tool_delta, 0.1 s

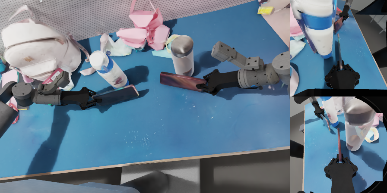R 36 635 242, -83 54 14, 29 22 93, 8. L -338 634 217, 84 53 5, 19 -21 -96, 8. Camera 700, -23 92 31, 97 24 0

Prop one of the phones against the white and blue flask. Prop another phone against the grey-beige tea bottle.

R500506498499498498492 L503494501500498503492
